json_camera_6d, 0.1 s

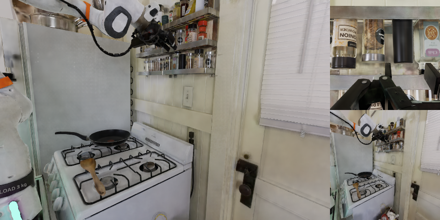R 31 -306 799, 67 37 65, -65 -15 75, 45. Camera 464, 3 -98 -17
{"arm": {"position": [0.031, -0.306, 0.799], "rotation": [-0.371, 0.918, -0.140, -0.646, -0.147, 0.749], "gripper": 0.045}}

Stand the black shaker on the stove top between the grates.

{"arm": {"position": [0.037, -0.299, 0.808], "rotation": [-0.378, 0.915, -0.143, -0.646, -0.150, 0.748], "gripper": 0.045}}
